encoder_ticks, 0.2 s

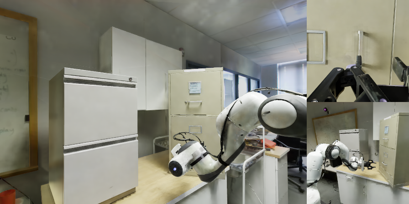R joints -17 18 15 -114 -109 112 41, 689 -236 207, 45 -89 -10, -8 8 -99, 55. Camera 55 511 525, 82 -57 1, -57 -82 -1
1859,2257,2214,748,803,3326,2511,55

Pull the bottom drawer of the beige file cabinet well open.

1865,2262,2209,757,797,3320,2512,55
